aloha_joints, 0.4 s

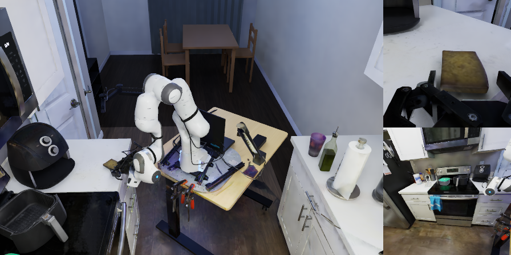R joints -12 19 -1 -152 -100 109 -9, 325 -310 22, -1 -96 -27, -100 1 1, 88. Camera 1107 802 1160, -67 -48 -56, -58 81 0
[-0.217, 0.324, -0.016, -2.649, -1.744, 1.898, -0.149, 1.00]

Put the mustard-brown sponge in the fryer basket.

[-0.218, 0.331, -0.025, -2.641, -1.750, 1.912, -0.137, 0.95]
